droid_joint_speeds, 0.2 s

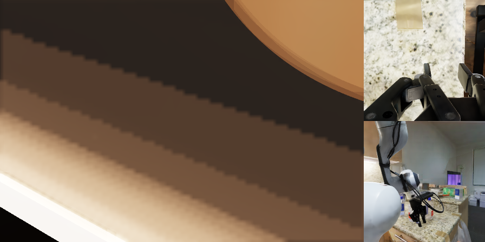R joints 25 -10 -8 -159 -35 144 -40, 372 68 66, 10 -30 -95, -99 1 -11, 42. Camera -23 871 741, 40 -67 -63, -86 -51 0

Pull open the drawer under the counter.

[0.17, 0.02, 0.25, 0.02, 0.03, -0.16, 0.35, 0.51]
